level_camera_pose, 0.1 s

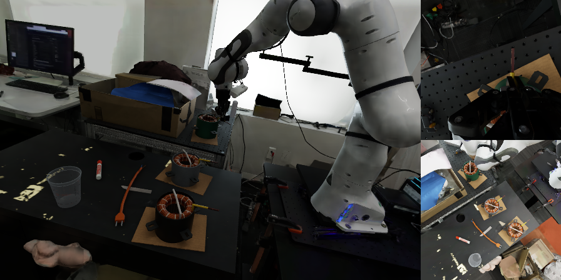R 128 366 1022, 19 98 8, -50 16 -85, 5. Camera 572, 7 44 90, 99 -16 0
R532592506519598508450516415005

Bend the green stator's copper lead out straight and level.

R533592507513598512473516405000
